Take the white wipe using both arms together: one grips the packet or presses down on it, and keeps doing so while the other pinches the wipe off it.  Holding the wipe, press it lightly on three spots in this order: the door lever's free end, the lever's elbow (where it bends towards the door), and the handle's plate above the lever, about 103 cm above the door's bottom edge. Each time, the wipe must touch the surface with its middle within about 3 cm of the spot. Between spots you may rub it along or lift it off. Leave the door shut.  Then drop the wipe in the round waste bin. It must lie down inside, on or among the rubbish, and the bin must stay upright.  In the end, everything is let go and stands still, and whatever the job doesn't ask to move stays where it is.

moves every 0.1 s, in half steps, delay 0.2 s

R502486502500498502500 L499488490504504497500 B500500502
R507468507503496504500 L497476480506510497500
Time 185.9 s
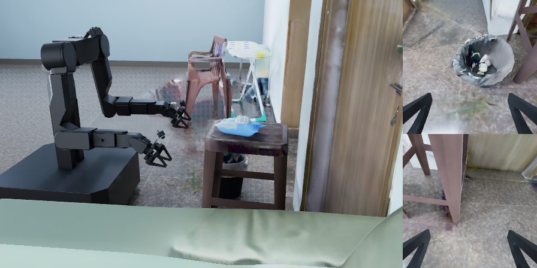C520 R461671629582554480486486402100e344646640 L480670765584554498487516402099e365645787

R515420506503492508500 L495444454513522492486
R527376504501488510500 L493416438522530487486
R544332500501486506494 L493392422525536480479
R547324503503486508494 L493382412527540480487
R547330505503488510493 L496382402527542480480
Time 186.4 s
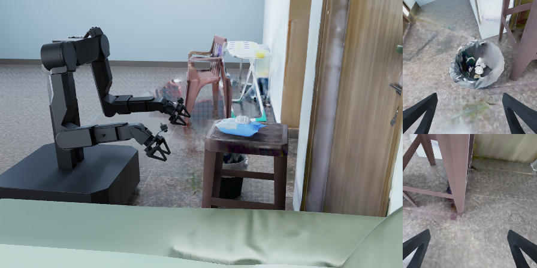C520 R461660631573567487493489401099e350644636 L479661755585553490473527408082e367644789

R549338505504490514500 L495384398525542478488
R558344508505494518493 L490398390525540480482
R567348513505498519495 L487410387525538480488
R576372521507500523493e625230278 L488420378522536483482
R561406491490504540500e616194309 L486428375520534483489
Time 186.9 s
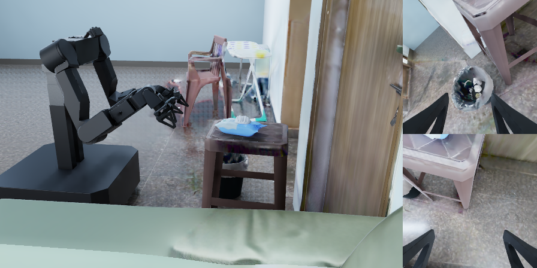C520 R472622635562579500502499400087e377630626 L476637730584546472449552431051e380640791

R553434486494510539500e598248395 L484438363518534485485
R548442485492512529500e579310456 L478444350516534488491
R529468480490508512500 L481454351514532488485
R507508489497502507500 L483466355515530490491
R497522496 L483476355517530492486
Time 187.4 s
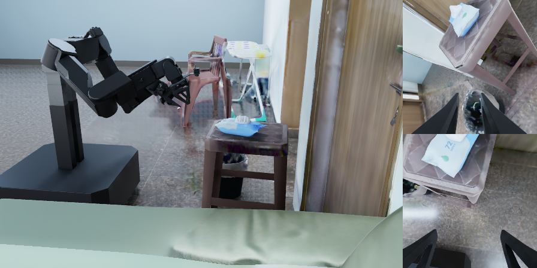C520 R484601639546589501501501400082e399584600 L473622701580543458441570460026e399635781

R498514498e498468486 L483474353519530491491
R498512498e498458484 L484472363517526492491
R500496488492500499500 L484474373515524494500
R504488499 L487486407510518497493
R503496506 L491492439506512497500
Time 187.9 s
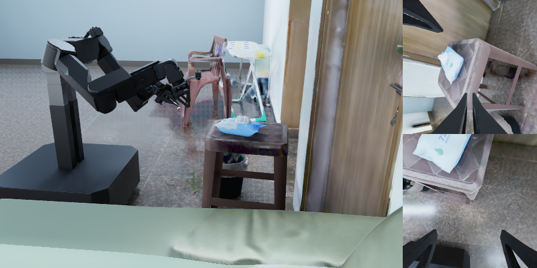C520 R484605637542591500500499400082e400578598 L470615668572544446441579486004e414627762

R501500504e501464492 L496502472504506499500e519480489
R501500506e501464492 L496502484e514486498
R499498492 L497498492
R497508496
R496508501 L500504498
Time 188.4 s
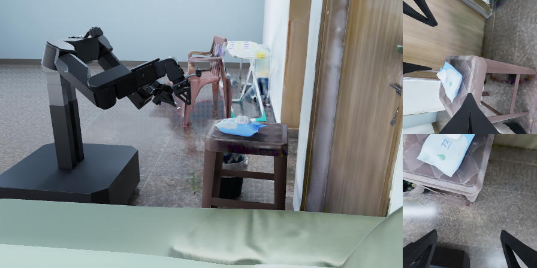C520 R485603638544590500501499400082e400574597 L468613657568546443441581494000e420621755

R496508503
R498506500
R500504502
hold
hold
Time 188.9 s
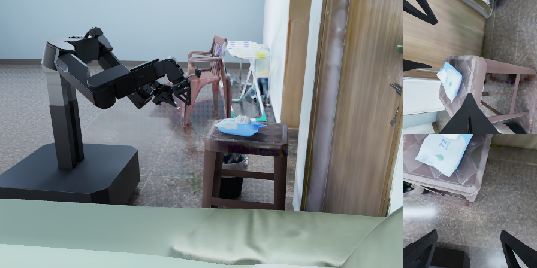C520 R485603637544590500500500400082e400574597 L468613657568546443441581494000e420621754

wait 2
B504497503
B508495505
B512492507
B516490508
B517489508
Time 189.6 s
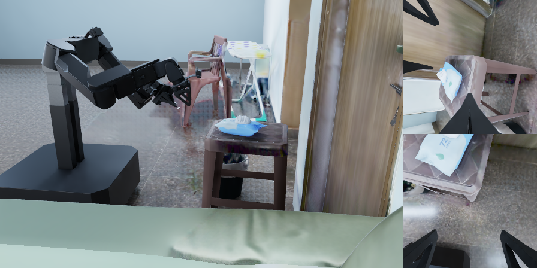C520 R485603638543590500501500400082e401574597 L469613657569546443441581494000e420621754

B518488508
B518488508
B517488508
B517488508
B517489508
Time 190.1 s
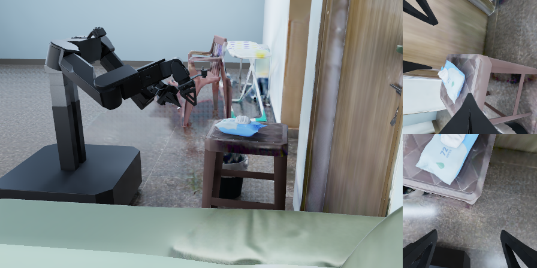C520 R491603637543590501503500400082e408574595 L475613656570546445441581493000e424621753

B517489508
B517489509
B517488509
B517488509
B517488508
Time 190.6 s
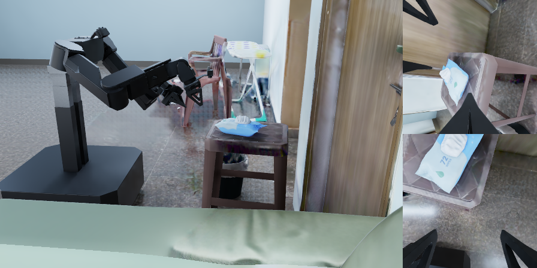C520 R497603637543590502505500400082e414574592 L480613656571546446442581492000e427621751

B517488508
B517489508
B517489508
B517489508
B517488509
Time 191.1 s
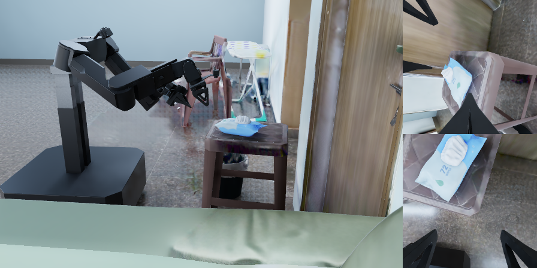C520 R503603636543590503507500400082e422574590 L486613655572546448442581491000e431621749

B517488508
B517488509
B518488509
B518488508
B518488508
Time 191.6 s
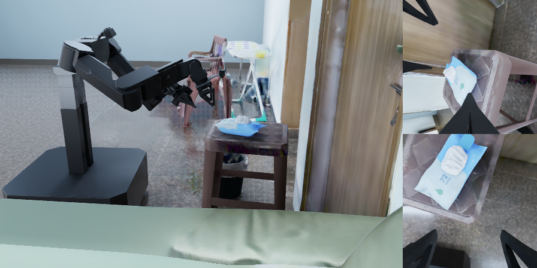C520 R510603636543590504509500400082e429574588 L492613654573546449442581489000e435621747

B517488508
B517489508
B517489509
B517489509
B517488508
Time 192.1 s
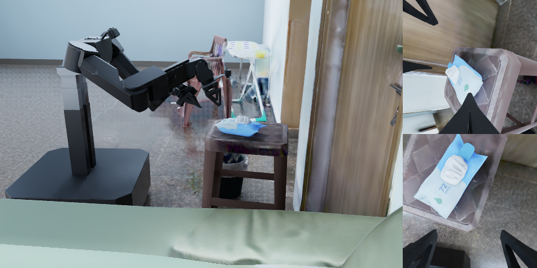C520 R516603636543590505511500401082e436574587 L498613654574546451442581488000e439621745

B517488508
B517488508
B517488508
B517488508
B517488509
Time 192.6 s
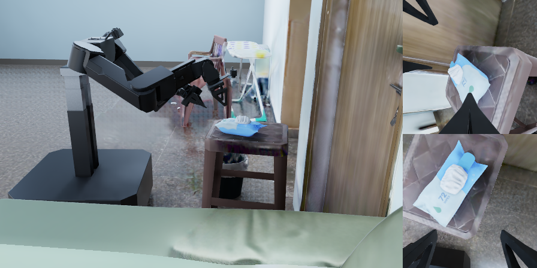C520 R522603636543590506513500401082e443574585 L504613653575546452443581487000e443621744

B517489509
B517489509
B517489508
B517488508
B517488508
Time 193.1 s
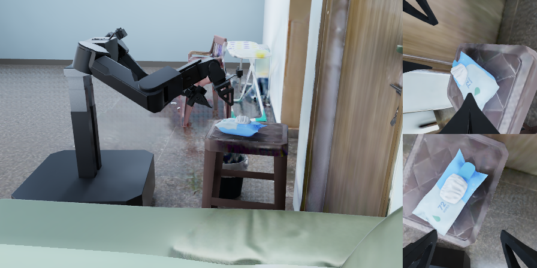C520 R528603636543590506515500401082e450574584 L509613653576546454443581486000e447621742

B517488508
B517488508
B517488508
B517488508
B517488509
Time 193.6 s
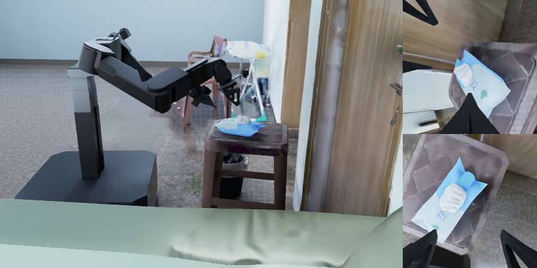C520 R534603637543590507517500401082e458574582 L515613653577546455443581485000e451621741

B517488509
B517489509
B517489508
B517489508
B517488508
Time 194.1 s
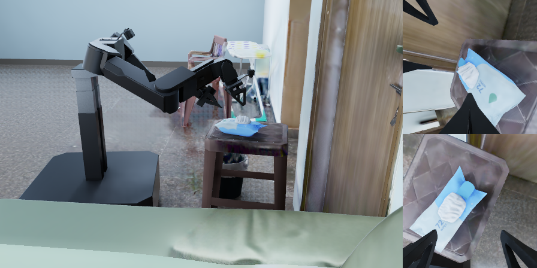C520 R541603637543590508519500402082e465574581 L521613653578546457443581483000e455621740

B513491506
B509493504
B505496502
hold
hold
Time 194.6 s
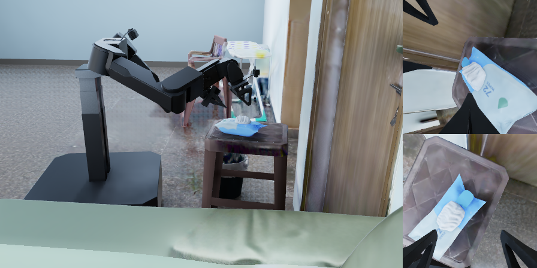C520 R546603637542590509521500402082e471574580 L526613653579546458444581483000e458621739

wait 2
R500506502502506502500 L500510506
R498512506502512506500 L501518512
R497524516501524512500 L502542526500496500500
R496532530501532518500e535474546 L505562542
R498536540503534520500e543466557 L498570538504498504500e481514543
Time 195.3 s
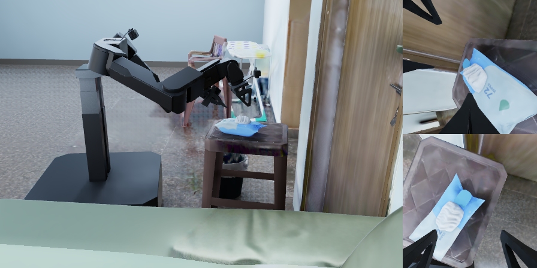C520 R545604636541591507512502401082e472573582 L527613653579544458445581481000e458621739

R502530528499538520500 L500554530504498504500e488506533
R502536526501540522500 L499528516
R498544528501538522500 L498514508
R500538526501538520500e530480564 L498510506
R503534522501538520500e528474564 L498510506
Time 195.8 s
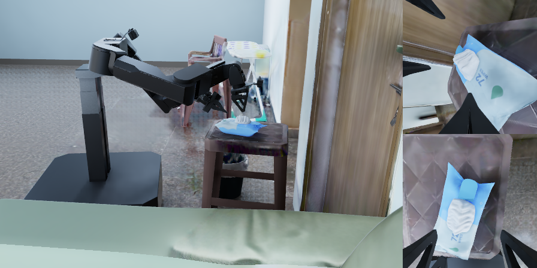C520 R544613644523597499478505403082e480569594 L528621659580545460445581481000e456623745

R507518512497528512500 L498510506
R505516510498520508500 L498510504
R500514504500510506500 L498508502
R500508502 L496508500
Re502492502 L498506500
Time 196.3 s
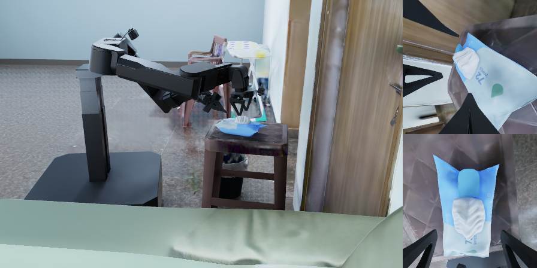C520 R544619648511599496455501411082e485566606 L528622660580545460445581481000e455623745

R500502502e502492502 L500504502
R502498496
R504498498
hold
hold
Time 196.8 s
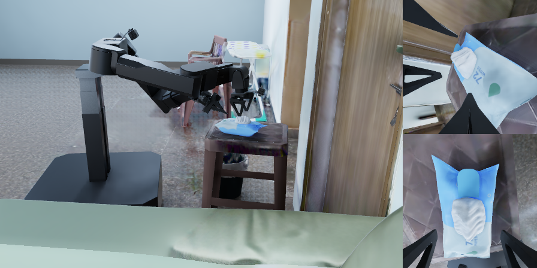C520 R544619649510599496454501411082e486565606 L527623660580545460444581481000e455623746

hold
hold
hold
hold
hold
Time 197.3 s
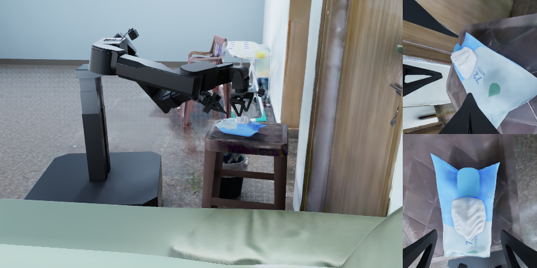C520 R544619649509600496454501411082e486565606 L527623660580545460444581481000e455623746

R500512502 L500510500
R500524502 L500520500
R498542502 L500534502
R494560504e500524506 L498544504
R492562503e500520506 L500542504
R496544496 L500536502
R496530498498498502460 L500524502
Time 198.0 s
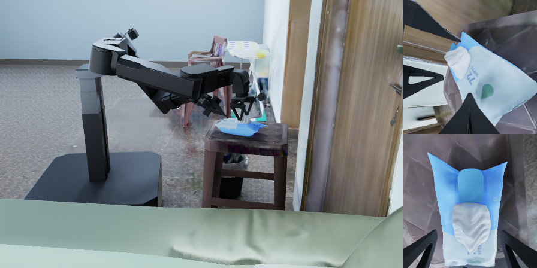C520 R544625649510599497453503412082e486568607 L527627659580544459445581480000e454624746

R492526499500500504460 L498518502
R494518500500500502460 L498518502
R494514500500500502460 L498516502
R492514499498500504460 L498516504
R494514502498500504460 L498516504
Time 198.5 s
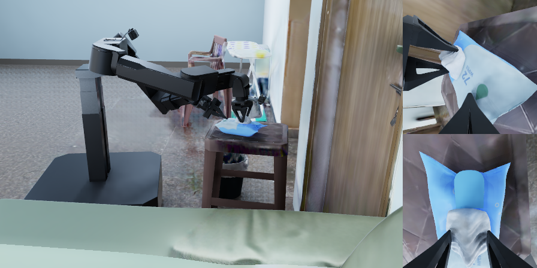C520 R545628649511599496453501412044e486569608 L528629659580544459445581480000e453625746

R496512502500498502460 L498516504
R496510500 L498514502
R496508500 L498514502
R496506498 L498512502
R496508498 L498512502
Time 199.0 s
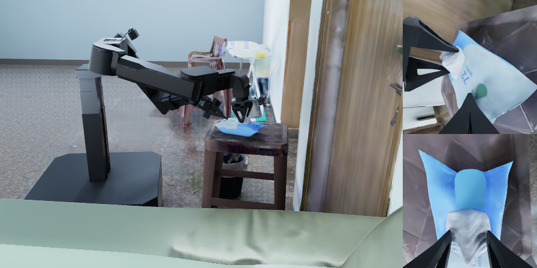C520 R545629649510599496453501412044e486569608 L528629659580544459445581480000e453625746

R496506498 L498510502
R498506498 L498508500
L500504500
hold
hold
hold
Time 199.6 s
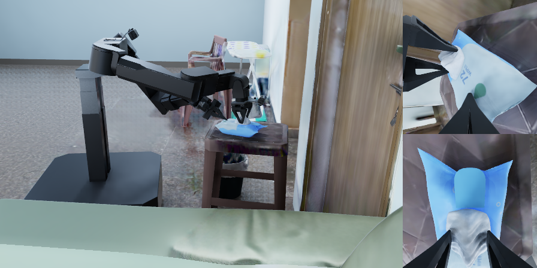C520 R544629649509599496454501411044e486570608 L527630660580545459445581480000e453625746

L500504500
L500508500
L500508502
L500506502
L500504502
L500504502
L500504502
L500504502
L500504502
L500504502
L500504502
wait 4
R500484498
R500468500
R502438496496498498490
R507408490494498494490
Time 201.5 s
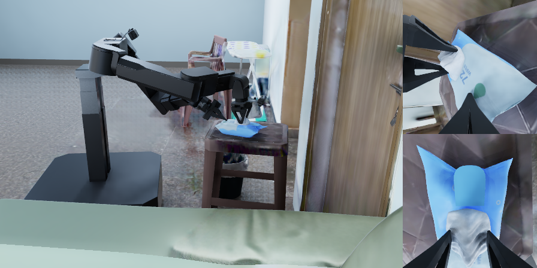C520 R544629649508600497454501411044e486568608 L527631660580545459445581480000e453626746

R514378467481494485490e499378488
R513366449469488482490e491356489
R509360428461484480490 L500486500
R499370424461486482490 L500472500
R478392408461486484490 L502436500
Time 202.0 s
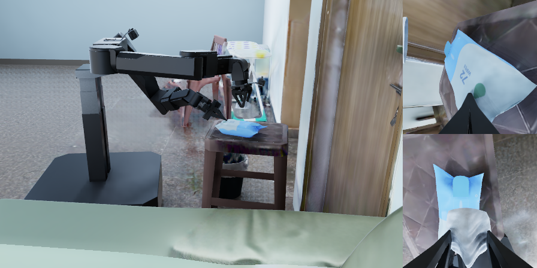C520 R544607644514597483459490409044e485547606 L527631660580545459445581481000e453625746

R466402404463486484490 L506402498
R453414395467486486490e434398442 L510382507493496490500
R447422392469486488490e426404441 L509366515485496485500
R437426392469486488490 L497386550477490487500e500492536
R437436392471486486490 L492410594475480488500e474508562
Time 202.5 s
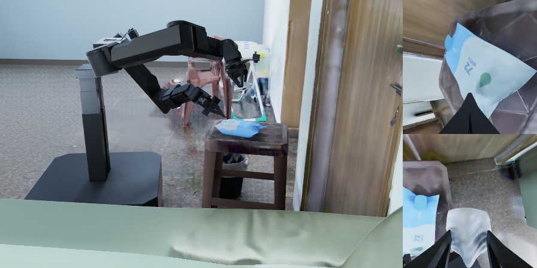C520 R538583621530585457465468412044e474522596 L526626663578551463440578482000e453624748

R431446389471488490490 L488428629472476492500
R431444391471488490490 L478436629468476494500
R433438394471488488490 L478428629469474490500
R429484389477490491490 L478456629469474490500
R452516431492496498490 L485468577479484491500
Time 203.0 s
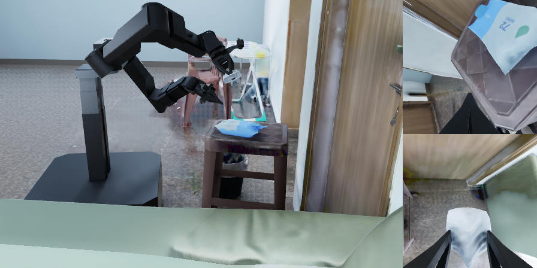C520 R525565594546565439470447421044e455510580 L523617689583546469445572458000e444628762

R475522478 L491474523490496493500
R501500516 L501446484493502488500e505492488
R503496512 L505438482491502485500e511490485
R502498506 L505440482491502487500e511490485
R502498506 L505442482493502488500
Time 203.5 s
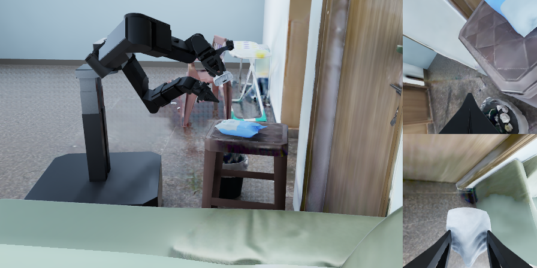C520 R517566581548560436470442424044e443516566 L520621705586545476449568447000e432631771

R500498504 L505454482493502490500e507492484
R500498504 L503474488494502494500e501494488
L500490498e494494496
L500494500e494494498
L500496500e494494498
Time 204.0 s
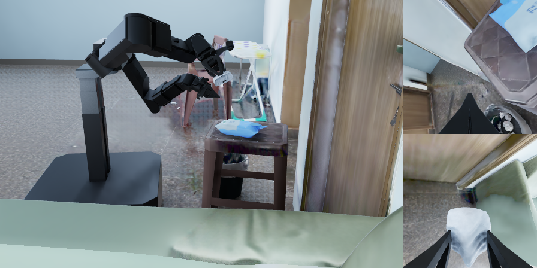C520 R517566582548560436471442424044e444516566 L520614702588540473452569445000e434631770

Le494494498
hold
R495526490496498498490 L499530516498496500500
R495492490 L499496516
R483526479500500504490 L492534530498494508500
R489510477 L497524522
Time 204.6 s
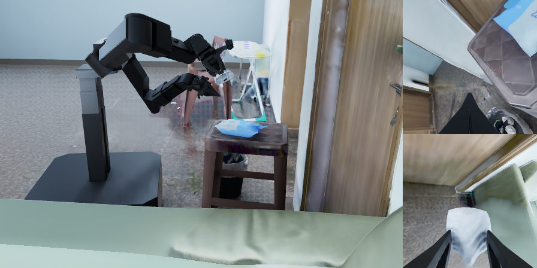C520 R517566582550558436472440425044e444517565 L521613703589537473454569444000e434631770

R489520483 L495530520e473496510
R494514494 L495524514e481492511
R496506494 L497518514506498504500
R496498494 L499514514
R496500494 L499516516
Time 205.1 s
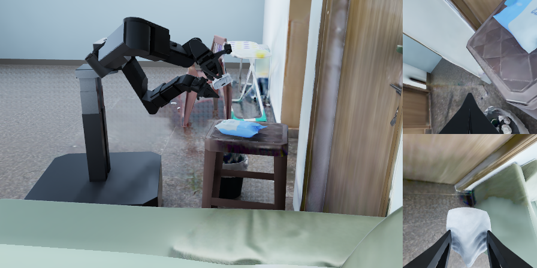C520 R516568580550557435473440425044e443519563 L520614704589537472454567441000e431632770

R496500494 L499516514
R496500494 L499516514
R496500494 L499516516
R496500494 L499512512
R498498494 L500508506
L498506500
hold
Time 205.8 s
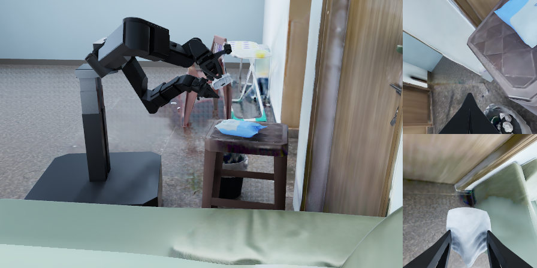C520 R515568580550558435472440425044e443519563 L520615706589538474454568442000e431631771

hold
hold
hold
hold
hold
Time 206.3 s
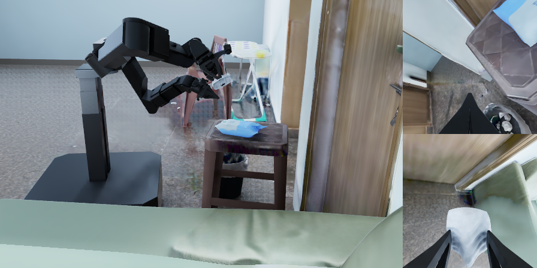C520 R515568579550558435472440425044e442520562 L520616706589538474454567442000e430632771

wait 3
R506478496498496494490 L499492514496498500500
R511460491495492490490 L496488526494496500500
R511422477493486480490 L492478558490490501500
R514396469490482471490e433530452 L489464579484486501500
R499372450486484465490e414550438 L488454597484482499500
R488370435484484467490 L486454599484480499500
R469378418478488471490 L486454597482480497500
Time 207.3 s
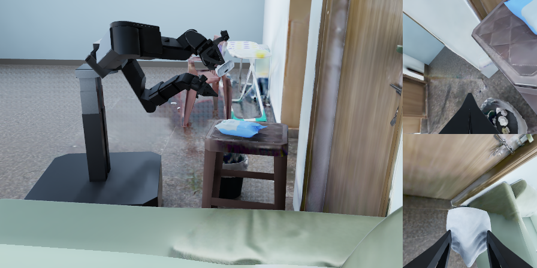C520 R518552575566543439473438427044e431523556 L519615717589540477456561434000e425631776

R452370407476494468490 L484454597482482497500
R432402398475500478490e398588460 L484456599482482499500
R421428389475504486490e404600468 L486454601484480499500
R417472385480510495490 L486456595484480499500
R419502385482514503490 L484458589484482499500
